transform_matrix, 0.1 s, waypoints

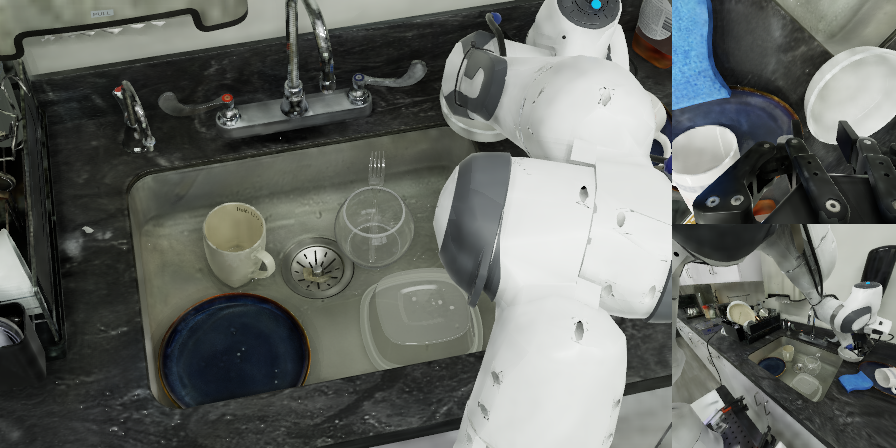R 678 -282 109, 38 -8 -92, 73 64 25, 36. Camera -208 169 1165, 57 -11 -82, -19 -98 0
matrix: -0.567 0.730 0.381 0.678 0.766 0.638 -0.082 -0.282 -0.303 0.246 -0.921 0.109; gripper: 0.036

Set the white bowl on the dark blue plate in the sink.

matrix: -0.576 0.722 0.383 0.682 0.758 0.647 -0.081 -0.282 -0.306 0.244 -0.920 0.094
